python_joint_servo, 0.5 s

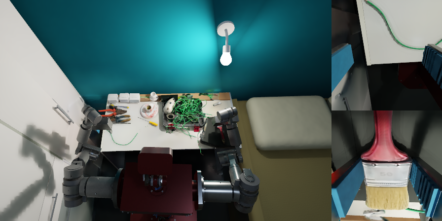R joints 144 -85 70 71 20 -111 12, 471 -375 73, 17 2 -98, -12 99 0, 47. L joints -123 -77 111 -116 -35 137 -39, 373 381 146, 2 -2 -100, 0 -100 2, 74. Camera -116 -49 1344, 48 3 -88, 4 -100 -2
right.servo_j([2.519, -1.492, 1.222, 1.232, 0.343, -1.937, 0.214])
right.gripper.move(0.047)
left.servo_j([-2.142, -1.341, 1.945, -2.024, -0.607, 2.388, -0.689])
left.gripper.move(0.074)

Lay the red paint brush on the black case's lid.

right.gripper.move(0.061)
